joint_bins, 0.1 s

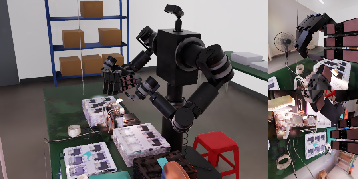R joints 133 -78 -110 -87 -71 -61 113, 427 -76 336, -61 70 -37, 77 63 -10, 62, tips -35 89 160, -4 167 191, -27 174 154, -26 194 127. L joints 36 78 136 96 63 58 128, 372 -35 345, 3 -52 -85, -16 84 -52, 31, tips -20 -100 156, -34 -129 147, -38 -149 123, -38 -165 95. Camera 906 1610 985, -32 -88 -34, -94 34 0

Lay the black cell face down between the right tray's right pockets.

125 137 135 124 131 127 130 132 128 128 128 128 128 128 128 128 128 128 128 128 130 122 125 140 130 126 119 101 127 129 129 130 123 132 130 123 132 130 123 132
